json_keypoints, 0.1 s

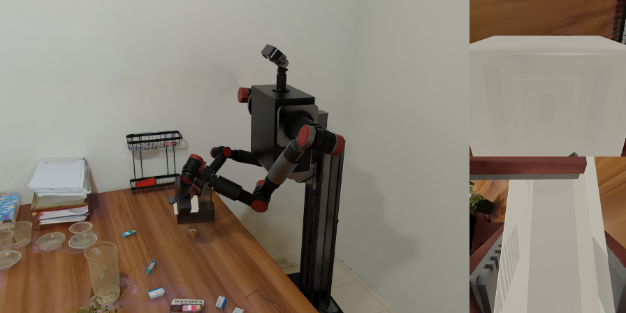R 443 -8 210, 70 49 -51, -1 -71 -70, 36. L 473 2 203, 1 -71 -70, -1 -70 71, 70. Base. Head -6 51. Camera 654 1543 978, -24 -91 -34, -97 26 0
{"right": {"points": [358.4, -66.9, 271.5, 442.9, 12.1, 229.2, 442.3, -27.6, 190.4]}, "left": {"points": [471.7, 87.7, 287.5, 472.7, -29.4, 235.4, 473.3, 33.7, 171.3]}, "base": [0.0, 0.0, 0.000], "head": [-0.104, 0.891]}

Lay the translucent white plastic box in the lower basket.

{"right": {"points": [358.3, -66.9, 271.4, 442.7, -0.6, 216.8, 442.5, -14.9, 202.8]}, "left": {"points": [471.0, 94.7, 297.3, 471.6, -22.5, 245.3, 472.6, 40.6, 181.1]}, "base": [0.0, 0.0, 0.001], "head": [-0.104, 0.888]}
